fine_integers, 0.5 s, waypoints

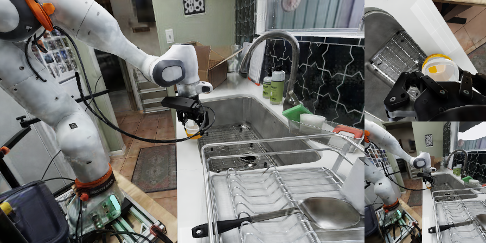R 371 -171 291, 1 -2 -100, -6 100 -2, 76. Camera -129 -634 676, 62 65 -44, 67 -73 -13
37065,-17118,29070,-872,31270,-270,7553

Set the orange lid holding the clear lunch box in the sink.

53055,-11623,27584,-851,31429,-60,4010
